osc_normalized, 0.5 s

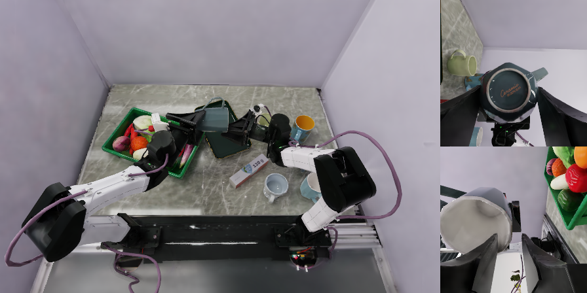R 324 -29 231, 39 92 -2, -3 -1 -100, 36. L 336 56 271, 92 -38 -3, 3 -2 100, 78. Camera -124 9 863, 51 -2 -86, -1 -100 2

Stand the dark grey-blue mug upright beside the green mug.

[0.005, 0.018, -0.006, -0.002, 0.017, 0.001, 1.00, 0.003, 0.004, -0.008, 0.012, 0.001, -0.006, 0.18]
